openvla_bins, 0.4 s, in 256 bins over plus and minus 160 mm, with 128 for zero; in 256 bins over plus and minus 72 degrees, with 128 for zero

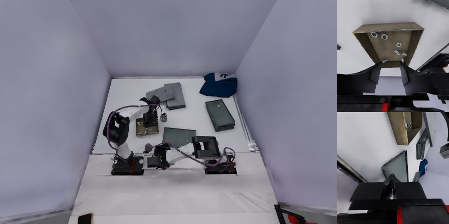R -16 227 950, -14 -40 91, 24 -90 -36, 0. L -159 81 990, -1 51 86, 12 85 -50, 59. Camera 969, 0 -50 -87

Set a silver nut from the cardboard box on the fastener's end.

129 128 126 129 117 125 0 134 131 122 128 119 113 143
